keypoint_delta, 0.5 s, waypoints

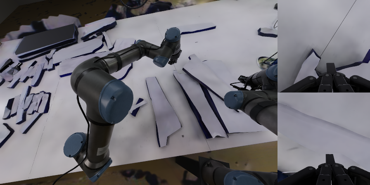R 619 586 339, 41 85 34, -73 8 68, 0. L 230 595 585, 29 91 30, 64 -41 65, 0. Camera 763, -9 88 47, 99 10 0

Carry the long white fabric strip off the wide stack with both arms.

R485495497521513396482507532 L523499512564470527442527479
